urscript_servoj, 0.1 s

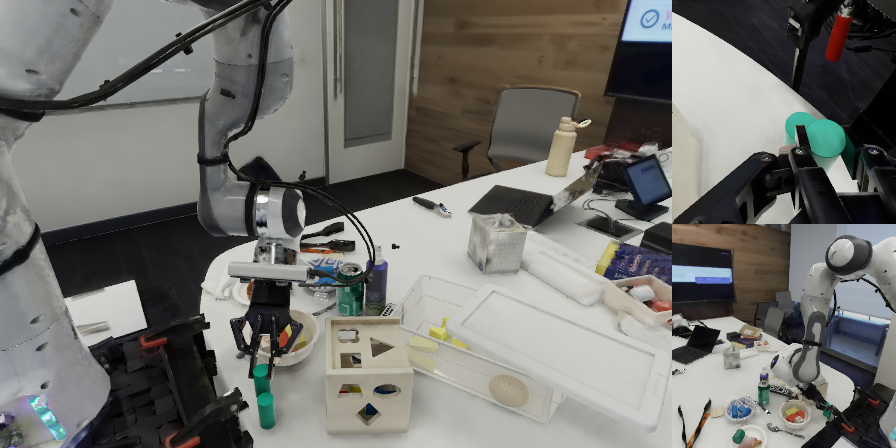R joints 8 41 8 -133 -39 125 -1, 289 7 92, -44 -59 -68, -81 59 2, 28. Camera 131 -511 636, 46 77 -44, 86 -52 -1
servoj([0.1381, 0.7220, 0.1466, -2.3298, -0.6885, 2.1739, -0.0252])
rq_move(174)

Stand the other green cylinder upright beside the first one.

servoj([0.1560, 0.7902, 0.1290, -2.2621, -0.7130, 2.1829, -0.0067])
rq_move(253)
